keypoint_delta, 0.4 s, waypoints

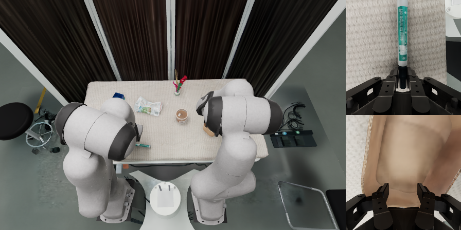R 255 1087 504, -10 98 -19, 87 -1 -50, 49. L -245 1104 409, -1 99 -10, -13 -10 -99, 14. Camera 1130, 1 87 48, 100 -1 0

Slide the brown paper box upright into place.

R439497461502500526479501497 L501491499501501513498498486
